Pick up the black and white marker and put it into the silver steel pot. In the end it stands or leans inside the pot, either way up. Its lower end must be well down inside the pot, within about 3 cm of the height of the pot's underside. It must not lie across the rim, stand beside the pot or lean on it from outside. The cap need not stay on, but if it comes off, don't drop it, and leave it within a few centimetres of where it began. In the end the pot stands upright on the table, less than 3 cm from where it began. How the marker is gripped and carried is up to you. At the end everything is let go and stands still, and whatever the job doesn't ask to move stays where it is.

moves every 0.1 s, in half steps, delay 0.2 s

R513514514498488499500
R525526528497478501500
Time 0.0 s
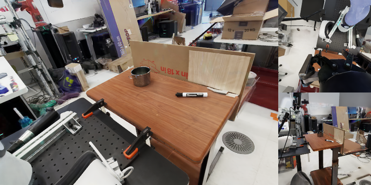C532 R482500310496597478415508551086e386424259

R542542547496464500495
R553552556491456499495
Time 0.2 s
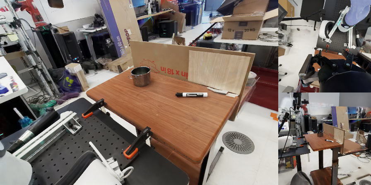C532 R483500311496597478414508550086e386423259

R547546546491462499500
R552548546489460498500
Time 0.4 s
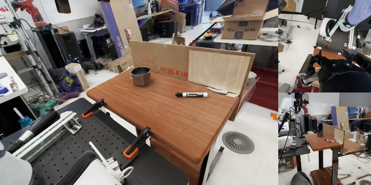C532 R485503315498597478410508543083e389422260

R555548548492456498500
R550536541492462498500
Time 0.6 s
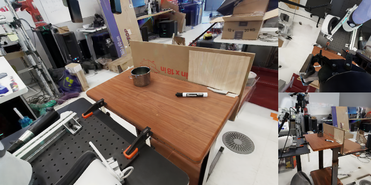C532 R488507318500597476406508534081e394420263

R553540544492460498495
R557542549492456498495
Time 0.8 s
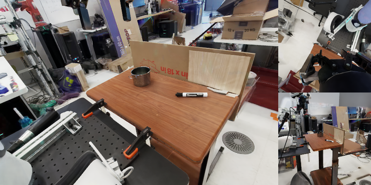C532 R490510321502597475404509527081e397418265

R551534543492462498500
R554538547491460499500
